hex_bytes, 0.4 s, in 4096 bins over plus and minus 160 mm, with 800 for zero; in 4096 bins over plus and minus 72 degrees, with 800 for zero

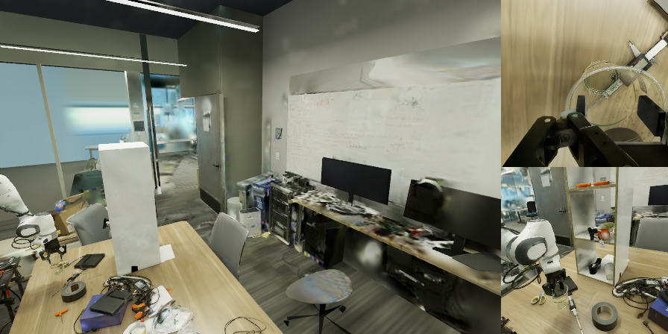R -1310 985 1378, 4 100 0, 75 -3 66, 52. Camera 1152, 0 24 97, 100 0 0

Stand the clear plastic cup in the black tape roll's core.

30F93D80080D80B7E6596
